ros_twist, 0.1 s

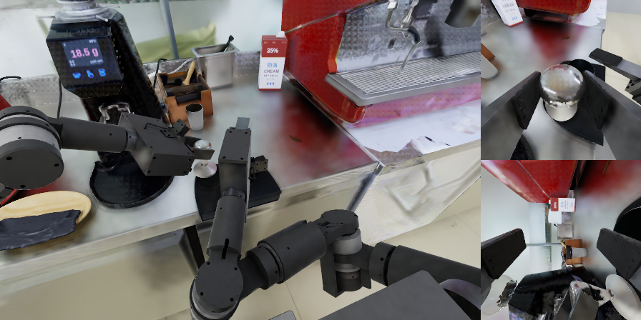R 511 -167 149, 90 -44 -6, -6 2 -100, 86. L 549 -80 121, 26 -79 -56, -95 -31 1, 42. Base. Head -20 44. Camera 143 -28 468, 68 -24 -69, -34 -94 0

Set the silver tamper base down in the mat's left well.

right_twist: {linear: {x: 0.000, y: 0.000, z: 0.000}, angular: {x: 0.00, y: 0.00, z: 0.00}}
right_gripper: {position: 0.086}
left_twist: {linear: {x: 0.002, y: -0.012, z: -0.020}, angular: {x: 0.00, y: 0.00, z: 0.00}}
left_gripper: {position: 0.029}
cmd_vel: {linear: {x: 0.000, y: 0.000}, angular: {z: 0.00}}
head: {pan: 0.00, tilt: 0.00}
